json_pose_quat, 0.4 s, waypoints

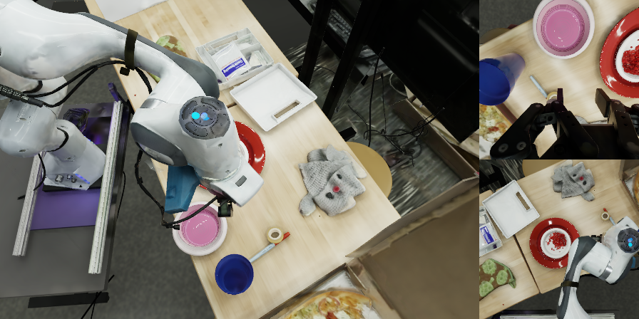R 491 -269 205, 5 0 -100, 5 100 0, 50. Camera 504 -529 915, 3 45 -89, 100 -7 -1
{"arm": {"position": [0.491, -0.269, 0.205], "rotation": [0.027, 0.023, 0.999, 0.000], "gripper": 0.050}}

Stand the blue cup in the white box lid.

{"arm": {"position": [0.494, -0.388, 0.192], "rotation": [0.000, 0.030, 0.999, -0.039], "gripper": 0.042}}
